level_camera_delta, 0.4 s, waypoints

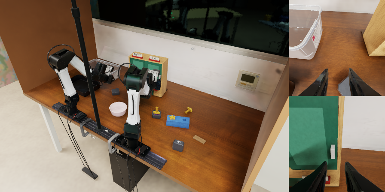R 91 718 1223, 45 14 88, 89 -1 -46, 31. L -255 792 1361, 37 55 75, 89 0 -45, 34. Camera 901, 0 57 82, 100 1 0

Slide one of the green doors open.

R509497532500499500499 L500500500500500500501
